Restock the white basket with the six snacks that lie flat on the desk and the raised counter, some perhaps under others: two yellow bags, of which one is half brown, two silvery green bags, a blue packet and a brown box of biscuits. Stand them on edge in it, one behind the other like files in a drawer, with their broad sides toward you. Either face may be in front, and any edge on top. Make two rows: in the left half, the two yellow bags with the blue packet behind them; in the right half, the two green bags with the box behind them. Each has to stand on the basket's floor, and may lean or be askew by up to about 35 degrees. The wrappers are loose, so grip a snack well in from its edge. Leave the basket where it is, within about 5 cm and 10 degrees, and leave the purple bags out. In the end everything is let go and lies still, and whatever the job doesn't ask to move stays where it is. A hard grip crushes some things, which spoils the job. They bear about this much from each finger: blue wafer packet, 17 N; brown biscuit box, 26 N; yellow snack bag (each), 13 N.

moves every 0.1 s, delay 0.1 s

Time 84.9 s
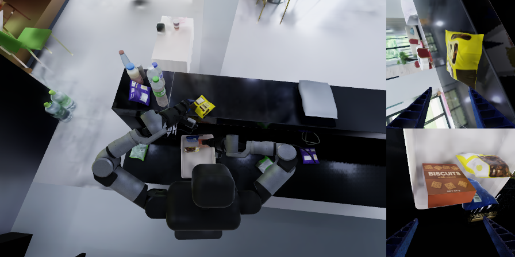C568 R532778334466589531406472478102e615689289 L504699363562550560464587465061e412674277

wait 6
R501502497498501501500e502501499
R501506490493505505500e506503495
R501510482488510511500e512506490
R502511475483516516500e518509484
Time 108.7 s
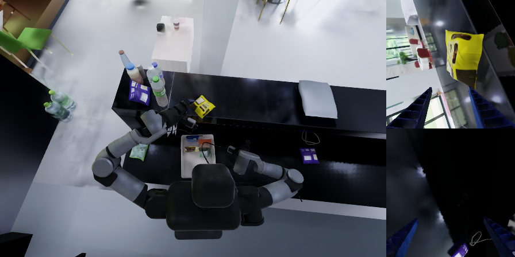C568 R598780320529584547526446580102e632721261 L504699363562550560464587465061e412674277

hold
R504500502501502501500e501501497
R513500508504508502500e502504493
R529500515509516502500e502507487
R546500517512523502500e503511480
R566500513514529501500e504513473
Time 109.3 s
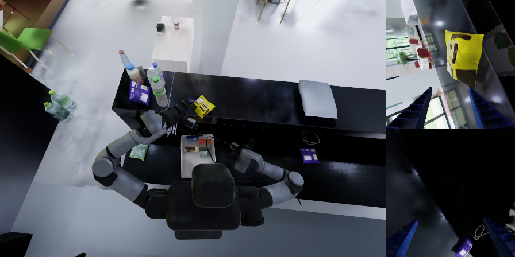C568 R606780324535580550540440569102e633723258 L504699363562550560464587465061e412674277

R585498506516534499500e504512467
R603496491516537496500e503510463
R616491473516538492500e503508458
R623485454515538488500e502504456
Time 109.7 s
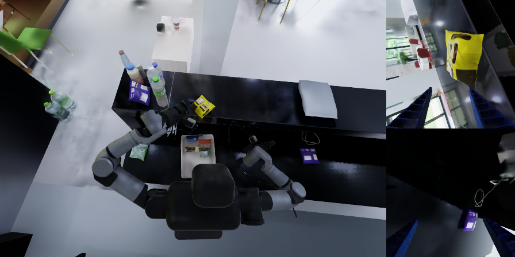C568 R649776323565564542561424521102e634727242 L504699363562550560464587465061e412674277

R620478436513536485500e500500457
R610471424511533482500e499496459
R594466419508529482500e498493463
R574466425506523484500e498492469
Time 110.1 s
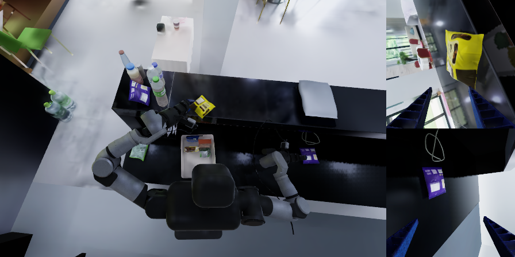C568 R690766299589542517545412485102e634727228 L504699363562550560464587465061e412674277

R553470440504516487500e497493476
R530482462501509492500e498496486
R511493484501504497500e499499495
R502499497
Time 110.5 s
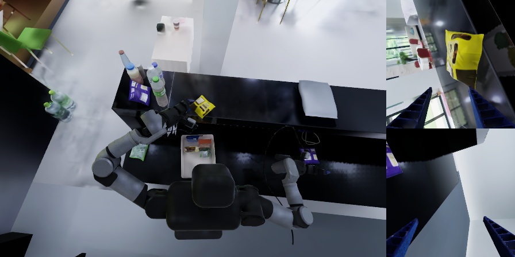C568 R708756278596527500526407473102e633724220 L504699363562550560464587465061e412674277

hold
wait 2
L502509500e500501501
L507524497501499500500e500503502
L510530494e500504503
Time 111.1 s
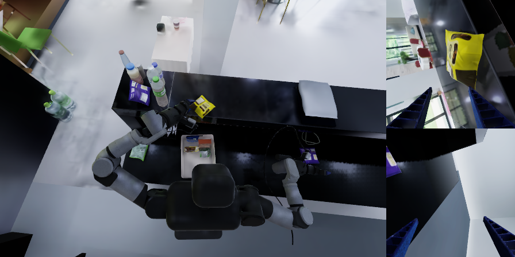C568 R709756278596527500526407473102e633724220 L505701363562549561465587465061e412675277

L507519494e501503503
L503506498
hold
hold
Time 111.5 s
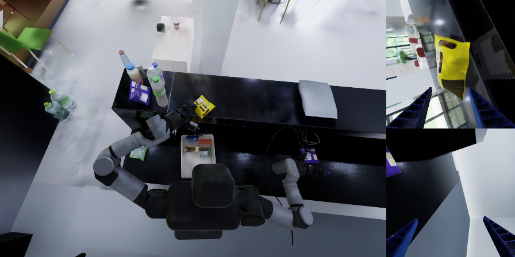C568 R709756278596527500526407473102e633724220 L507707362562550561465587465061e412676277

hold
L501502499
L501503500
L501505499
L501506500
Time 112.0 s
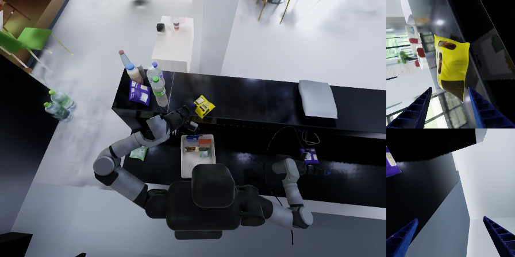C568 R709756278596527500526407473102e633724220 L507708362562549561465587466061e412676278

L501507500
L500507500
L500507499499501500500
L500506499
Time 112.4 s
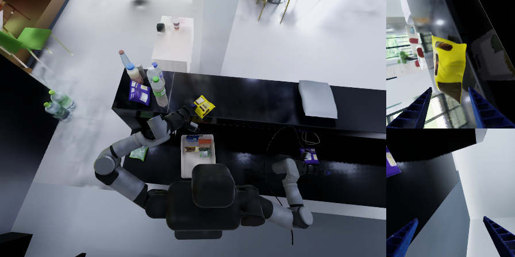C568 R709756278596527500526407473102e633724220 L507710362562549561465587466061e412676278

L500506500
L500506501
L500508500
L500509499
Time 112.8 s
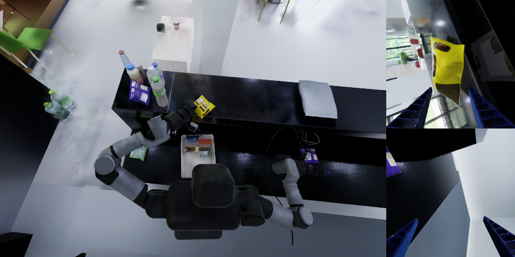C568 R709756278596527500526407473102e633724220 L508710362563548561465588467060e412677278

L500500500500500500500
hold
L500500500
hold
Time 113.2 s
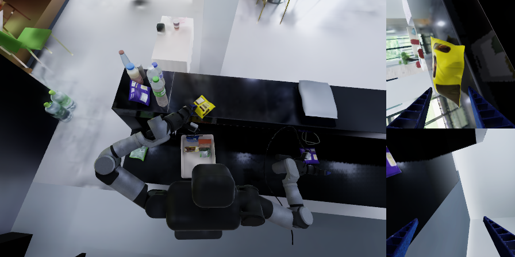C568 R709756278596527500526407473102e633724220 L508710362563548561465588467060e412677278

hold
L500499502
L501498504499499501500
L505498507
L509499510
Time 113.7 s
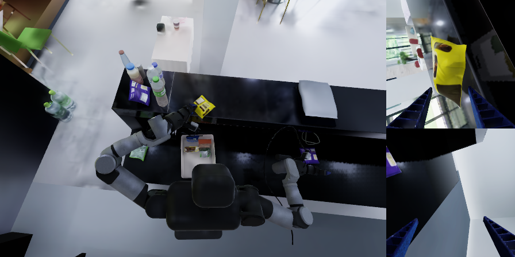C568 R709756278596527500526407473102e633724220 L509710363562549561465587465060e413677280

L506500507
L504500507
L506500508
L506501507
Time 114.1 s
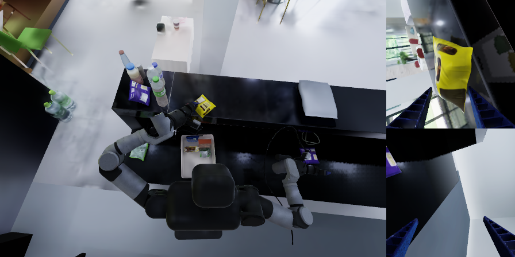C568 R709756278596527500526407473102e633724220 L511710366562549561465587466060e415677282

L501502503500500501495
L498502501499500501495
L498503500499499500494
L498502500500499500494
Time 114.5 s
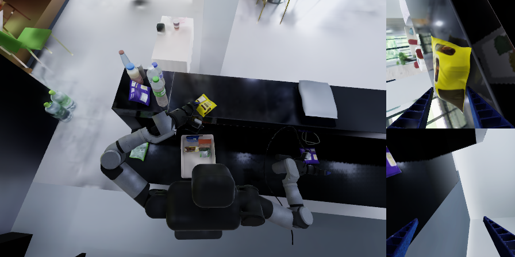C568 R709756278596527500526407473102e633724220 L512711367562550561465587465055e417677283

L499504498500500500494
L498504498500500500494
L498503499500500500494
L499502500500500500494
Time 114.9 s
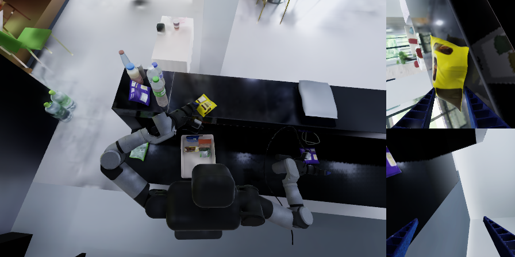C568 R709756278596527500526407473102e633724220 L512711367562550561464587465048e416677283

L499501500500500500494
L499501500500500500494
L499501500500500500495
L499501500500500500507
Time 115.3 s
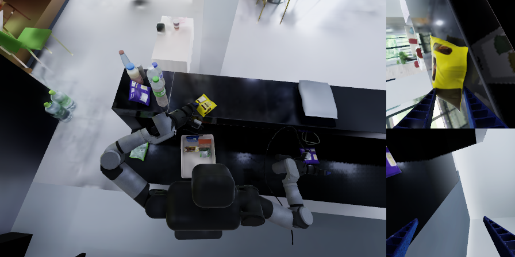C568 R709756278596527500526407473102e633724220 L512712367562550561464587465046e416677283

L499496499
L499491499
L498481498
L497472499
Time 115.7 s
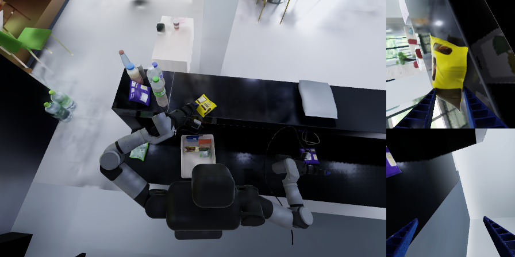C568 R709756278596527500526407473102e633724220 L511709366562551560464586465046e417676283

L499478501501504505500
L501488502501509511500
L502494503501506507500
L501494503
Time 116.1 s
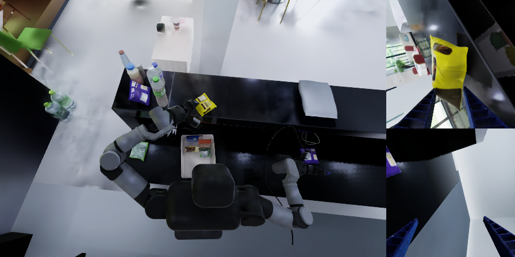C568 R709756278596527500526407473102e633724220 L511704366561556556453582469046e418674283

L501497500
L501498500
L501498500
L501498500
L501498500
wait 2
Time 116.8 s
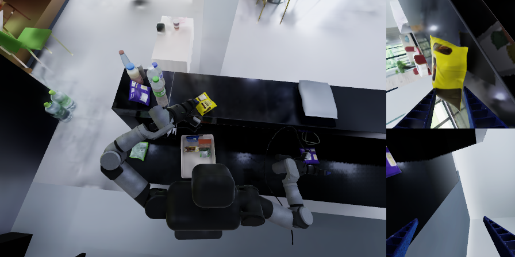C568 R709756278596527500526407473102e633724220 L511704366561556556453583469046e419674283

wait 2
L507499496503504501500e500499500
L526497485512514504500e501498500
L547497467522526508500e502497500
L559498449529533509500e502496500
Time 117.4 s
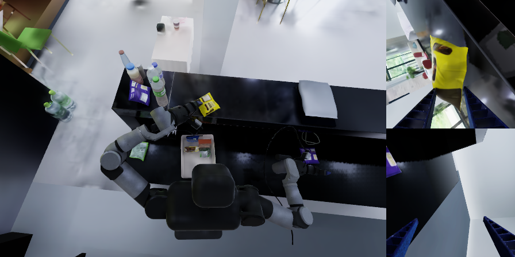C568 R709756278596527500526407473102e633724220 L521701360569549553445583495046e419673283

L559500438530534508500e502496499
L548503438525530506500e502496500
L529503456516520503500e501498500
L510503481506508501500e500499500
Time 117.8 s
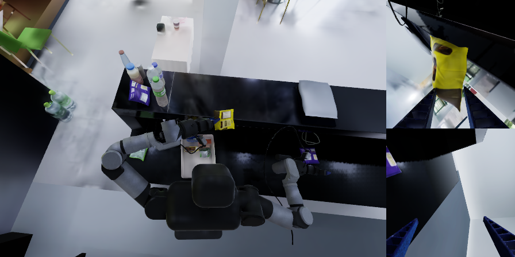C568 R709756278596527500526407473102e633724220 L541700338585539537447571546046e420672283

L501503495
hold
hold
hold
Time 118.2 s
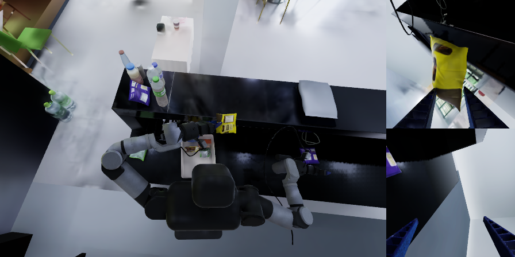C568 R709756278596527500526407473102e633724220 L541701337585539536448571547046e421672284

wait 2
L500531492501503509500e504502504
L493602467503512530500e512507514
L474670431505525551500e522513524
L476617447502519534500e515510516
L460604437502524533500e515512515
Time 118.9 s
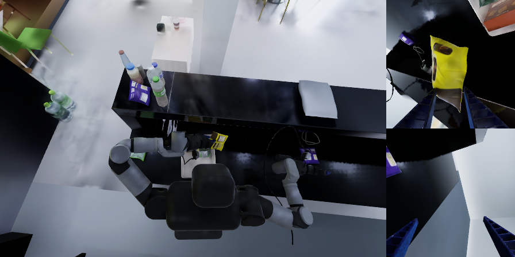C568 R709756278596527500526407473102e633724220 L534747319564574522434538565046e426676290

L441610426506533539500e520515518
L457575442500521526500e514511513
L475533470500511512500e507506506
L488515487501507506500e504503503
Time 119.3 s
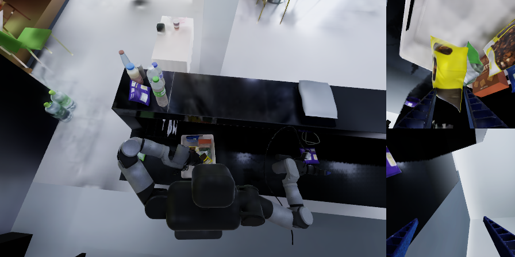C568 R709756278596527500526407473102e633724220 L518776300539591511448512585046e431679294

L494508491499503503500
hold
hold
hold
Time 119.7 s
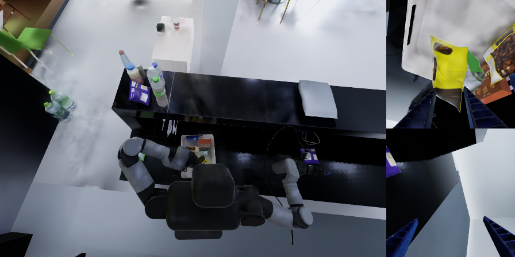C568 R709756278596527500526407473102e633724220 L516778297536593509452510587046e432680295

L496506500502503504500e505501503
L487518504509510512500e518502509
L478527512517519521500e533504515
L475527519522525526500e544506516
L480519525525526524500e546507514
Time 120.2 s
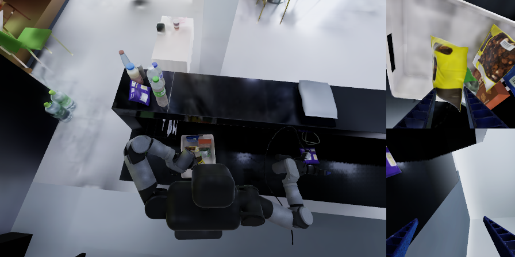C568 R709756278596527500526407473102e633724220 L510786301519596521470485594046e441681299

L488510525523522519500e541506509
L495504515514515513500e528504505
L499501506505506506500e512502502
L500500503
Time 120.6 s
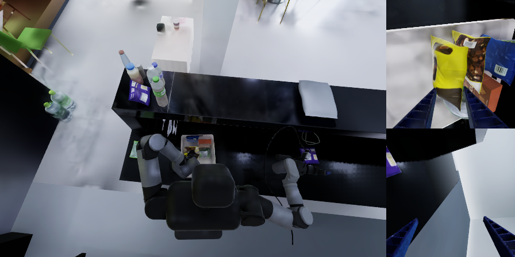C568 R709756278596527500526407473102e633724220 L505790308505591542502458591046e455683302

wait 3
L500501501
L500503502
L500504503501500499500e488518504
L499505503e485523504
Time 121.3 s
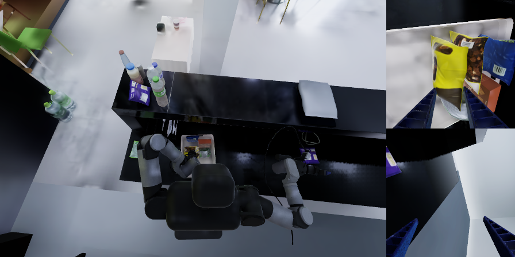C568 R709756278596527500526407473102e633724220 L506791310505590543503456590046e455685302

L500505502
L501504503
L500503503
L500504501e491515501
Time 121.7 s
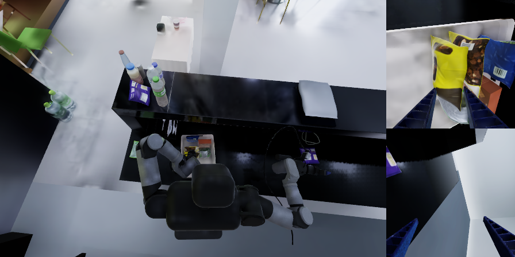C568 R709756278596527500526407473102e633724220 L506792311505590544502456590046e451690303

L500505500e491517501
L500505500
L500504501
L500505500
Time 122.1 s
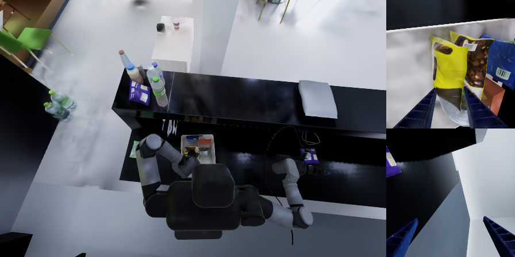C568 R709756278596527500526407473102e633724220 L506794311505590544502456590046e449695304

L499505500
L499506500e495511500
L499505500e494512500
L500500500
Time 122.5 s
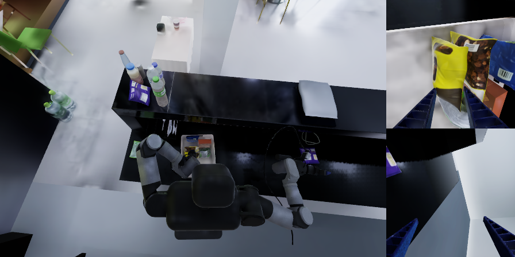C568 R709756278596527500526407473102e633724220 L506796311505590544502456590046e449697304

L500500500
L499500500
hold
hold
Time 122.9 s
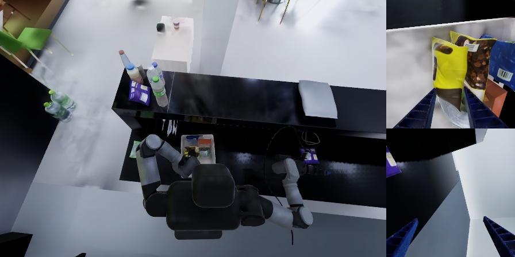C568 R709756278596527500526407473102e633724220 L506795311505590544502456590046e448698304

L499499500
hold
L500499500501500500514
L500499499501500500509
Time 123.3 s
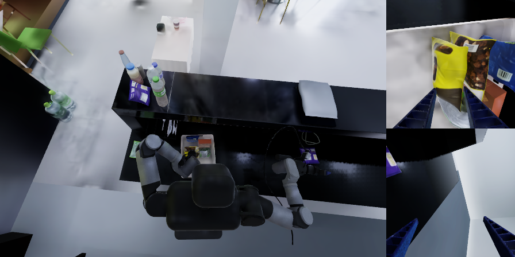C568 R709756278596527500526407473102e633724220 L506795311505590544502456590050e448698304

L500499499500501500513
L500500499500501500507
L500500500500500500505
L500499500
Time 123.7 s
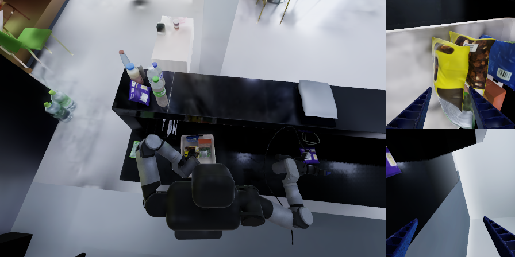C568 R709756278596527500526407473102e633724220 L506795311506589544502456590063e448698304

hold
hold
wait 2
L500493499
L500487498
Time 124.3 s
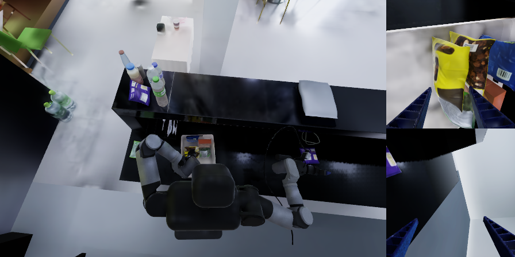C568 R709756278596527500526407473102e633724220 L506794311505590544502456590063e448696304

L500474497
L500465496
L497465499497497493500
L492471501492494487500e451473478
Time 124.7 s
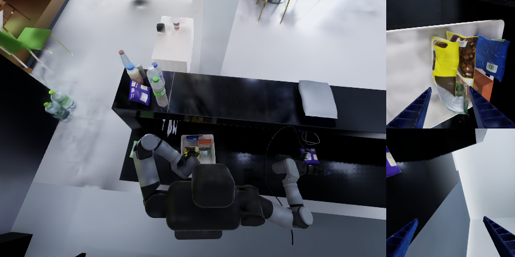C568 R709756278596527500526407473102e633724220 L505782309508590542499458591063e441688300

L484473503490493485495e439477468
L481473504491493485495
L478473504491492485494
L476474504491492485494
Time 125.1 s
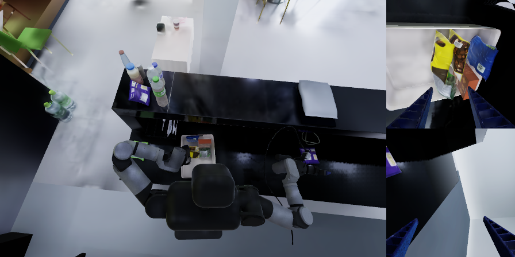C568 R709756278596527500526407473102e633724220 L498773310521593531485472595058e422681289

L485484505495495491494
L495495505499498497494
L501500501500500499495
hold
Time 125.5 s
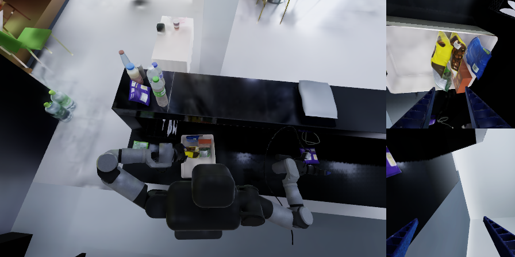C568 R709756278596527500526407473102e633724220 L493768311529592527477480595049e410679278

hold
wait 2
L500502498498498499500e499501500
L501508490491493495500e496504497
L502515480483486489500e491508493
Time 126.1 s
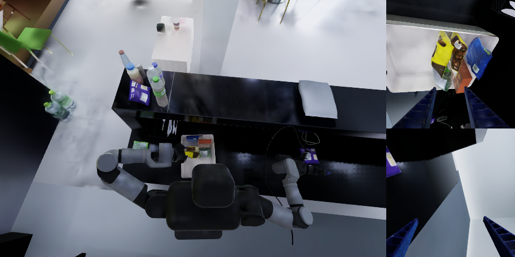C568 R709756278596527500526407473102e633724220 L494769309532592523473486595048e409680277

L501519475476479484500e487511489
L502519474472472481500e484513485
L501516482470465479500e483514482
L497514493469459477500e483514479
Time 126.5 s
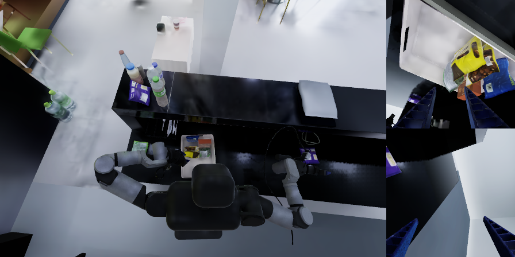C568 R709756278596527500526407473102e633724220 L496774300549587506445525580048e404684272

L487514508471454478500e483512476
L473518520474450481500e485510474
L458523526477449485500e487507474
L445528526481450490500e489504475
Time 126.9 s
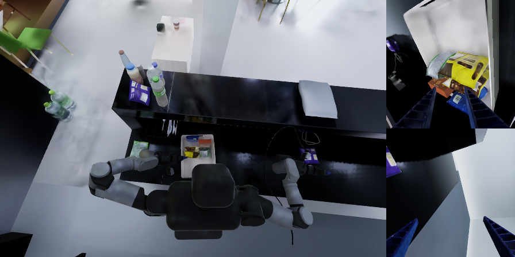C568 R709756278596527500526407473102e633724220 L487781307569570519428569504048e397689262

L436531522485454494500e492502478
L437529513488462497500e494501481
L446524505491471499500e496500485
L466515501495483500500e498500491
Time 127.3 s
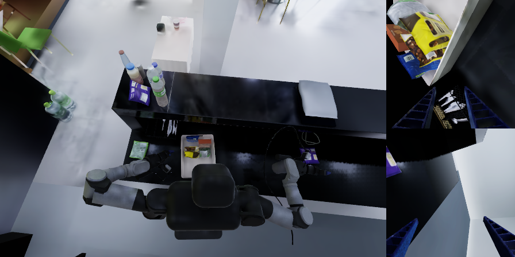C568 R709756278596527500526407473102e633724220 L463792314555572542445570455048e394689254

L486507499498493500500e499500497
L497502500
hold
hold
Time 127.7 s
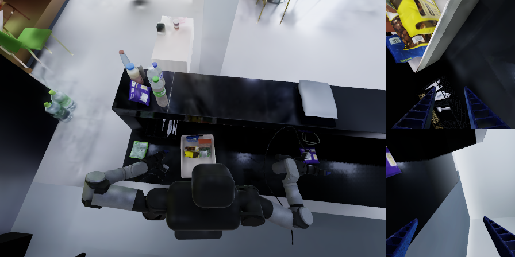C568 R709756278596527500526407473102e633724220 L459793314553572545448569450048e394689253

hold
L501500502e501500502
L500500509500496499500e501501505
L498500518499490496500e502504509
L496501526499485495500e502506513
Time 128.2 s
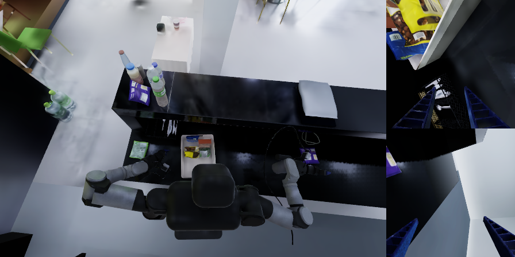C568 R709756278596527500526407473102e633724220 L459793317551571548453570446048e395690255

L493501534500481494500e504509517
L490502538500478493500e505510520
L484505541500474493500e507512523
L480507542500471493500e509514526
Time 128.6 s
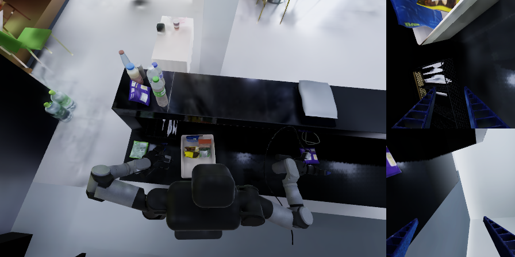C568 R709756278596527500526407473102e633724220 L454795333539567563481572434048e397694263

L475510539500468494500e511515527
L470513535499466495500e513516528
L467515528499466496500e516516528
L463516520500465498500e518517527
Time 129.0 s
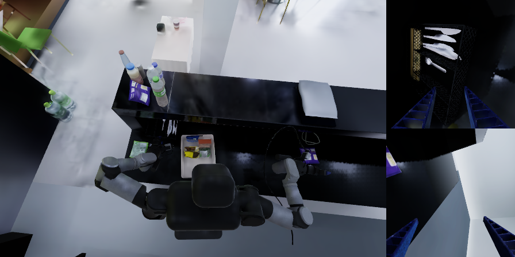C568 R709756278596527500526407473102e633724220 L441800347510567574521571433048e402701274

L462516510500465500500e520517527
L463515500499465501500e521517526
L466512491499466504500e523516524
L470508484500468506500e524517523
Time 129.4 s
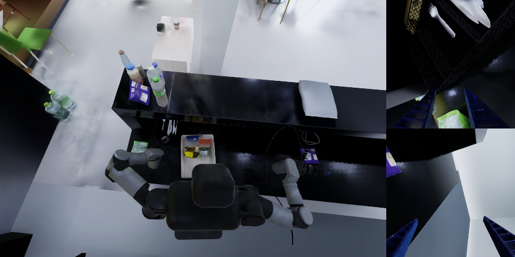C568 R709756278596527500526407473102e633724220 L426806347474567569548571449048e410707283

L475504477500471508500e525516520
L478500472499474510500e524514518
L485495470499477510500e523513515
L490491471499479510500e522512513
